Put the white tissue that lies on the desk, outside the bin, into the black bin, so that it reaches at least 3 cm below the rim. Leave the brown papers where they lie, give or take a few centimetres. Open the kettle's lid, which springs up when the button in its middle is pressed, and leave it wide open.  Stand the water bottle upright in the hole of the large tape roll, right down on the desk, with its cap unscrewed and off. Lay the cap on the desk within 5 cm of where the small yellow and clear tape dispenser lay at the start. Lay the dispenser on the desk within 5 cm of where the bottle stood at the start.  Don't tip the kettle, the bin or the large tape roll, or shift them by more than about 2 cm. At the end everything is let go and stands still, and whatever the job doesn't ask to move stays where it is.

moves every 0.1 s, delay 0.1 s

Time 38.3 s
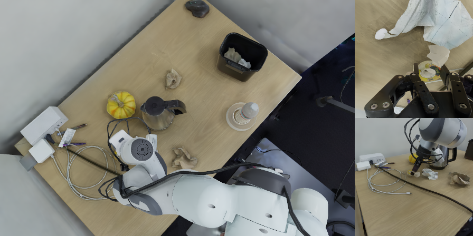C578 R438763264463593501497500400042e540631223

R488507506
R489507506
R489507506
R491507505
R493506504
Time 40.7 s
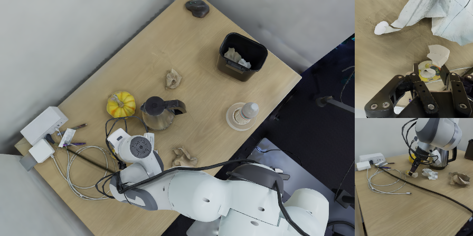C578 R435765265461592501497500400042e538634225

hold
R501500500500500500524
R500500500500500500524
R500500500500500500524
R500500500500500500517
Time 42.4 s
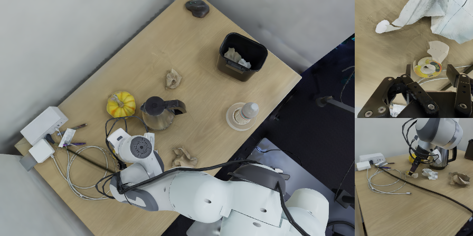C578 R435762266461592502498501400066e540631224

R542468499500497487505
R549470498500496486505
R549475498500497486500
R549478497500497486500
R549479498500497485500
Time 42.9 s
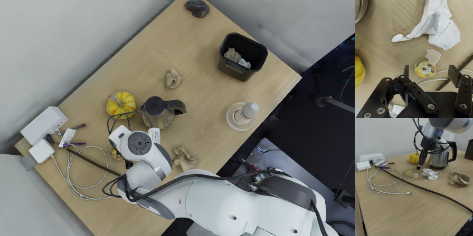C578 R449751266475597500504501400071e549623219

R546481498500497486500
R543483499501497487505
R538486500501498489505
R533490500501498490500
R527492501501499492500
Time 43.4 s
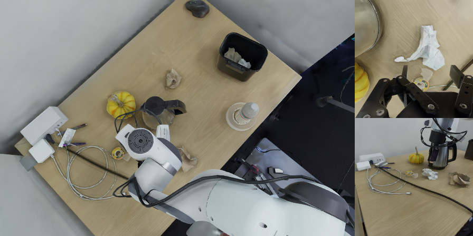C578 R464746266490599499508500400076e557618217

R522494501501499493500
R516495502501500494500
R513498502501500495500
R511500503502500495500
R510503503502500495500
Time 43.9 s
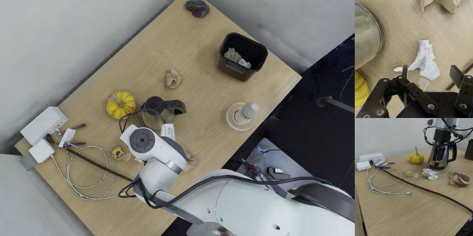C578 R470745265495600499510499401076e560617216

R510504503502500495500
R510504503501500495500
R508503504501500496500
R505501505502500496500
R503500505502500497500
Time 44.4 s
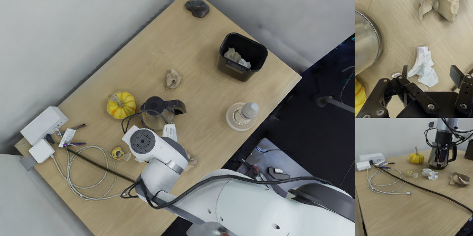C578 R473747265498600499511499401076e561616216

R501499505502500497500
R501499505
R501499505
R499499505
R498499504
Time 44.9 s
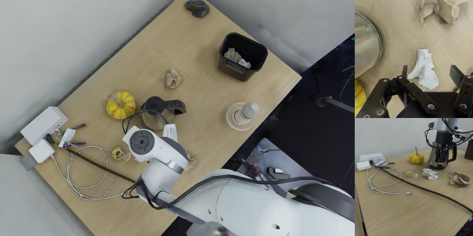C578 R474747265500600500512500401076e561616216

R497499503
R497500502
R497501501
R498502501
R499502501
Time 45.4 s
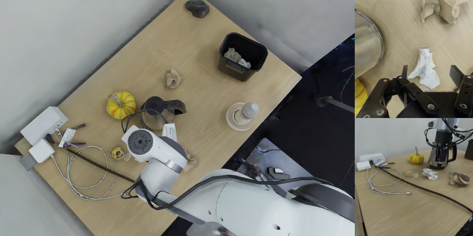C578 R473746266501600500511500401076e560617216

R499503501
R499502501
hold
hold
hold
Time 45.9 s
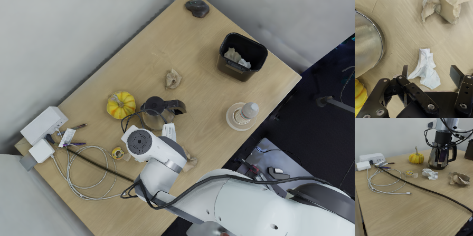C578 R473747266501600501511500401076e559617216

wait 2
R500511500
R499521500
R499532500
R497537500
R496537499
R495532497499500503500
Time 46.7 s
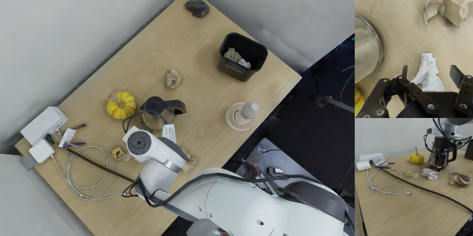C578 R474755267503600502511501401076e555620217

R495525497499500503500
R496519498499499504500
R496514499498499504500
R497511499498499504500
R497511499498499503500
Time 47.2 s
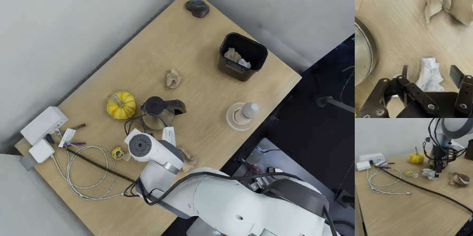C578 R473763266503600501510501401076e550623218

R497508499499499503500
R496509498499499503500
R496510498499499504500
R496509499499500504500
R497507499499500503500
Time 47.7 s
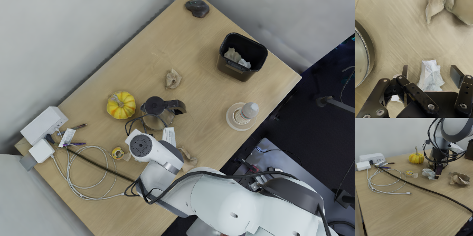C578 R473766266503600502510501401076e548624218

R497504499498499503500
R497502499498499503500
R496501499498499503500
R496501499499499503460
R497501499499500503460
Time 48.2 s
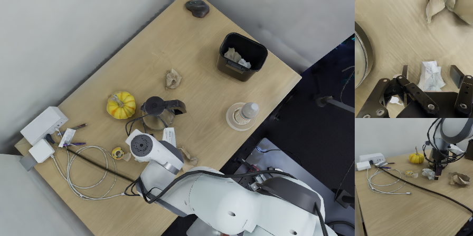C578 R473766266502600501511501401072e547624219

R498501499499500502460
R500501499500500501460
R501501499500500500460
R502501499500500500460
R502501499500500500460
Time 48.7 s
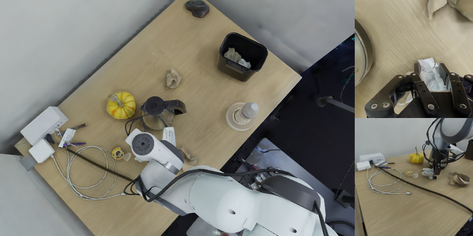C578 R472766266500600500511500401041e548624219

R502501499500500500460
R502501499500500500460
R502501499
R502500499
R502500499
R502500499
R502500499
R502500499
R502500499
R502500499
R502500499
R502500499
R502500499
R502500499
R502500499
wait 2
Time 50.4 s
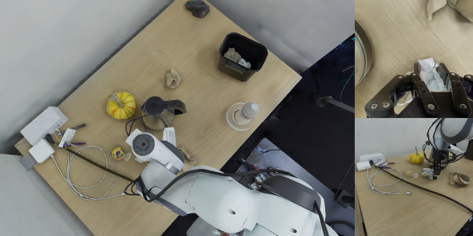C578 R472767266500600500511500401041e548624219

R501488500
R500476500
R500453500500498500490
R498432501501497499490
R499414503502494499490
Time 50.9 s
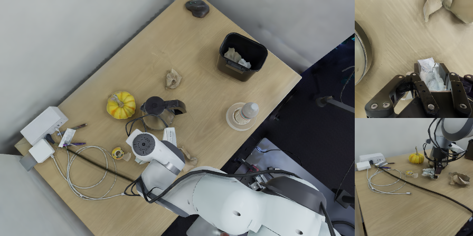C578 R473761265501600499513499401040e552621218

R499429504502496499490
R499427504502496499490
R499426505503495498490
R498419506503493497490
R496411507504492497490
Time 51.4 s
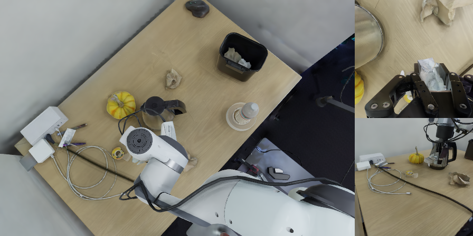C578 R473736264501600499521499402040e566614215

R496407507504492498490
R500408511504492498490
R504409514504491497490
R514416525504491497490
R522421535504491497490
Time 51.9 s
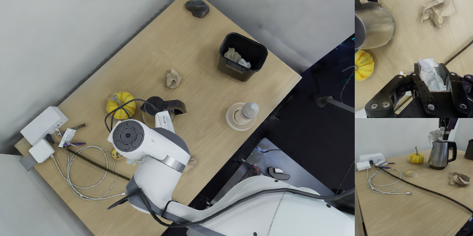C578 R474705265502600500532500405040e578611213

R528439543504493497490
R531453546504494497490
R531465545504495497490
R524475536504497497490
R524479536504497497490
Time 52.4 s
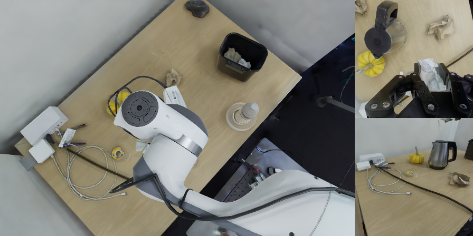C578 R485690278503600502540500408040e584610212

R526481537504496497490
R530481542504496497490
R526481536503497498490
R528481537503497498490
R529480538503496498490
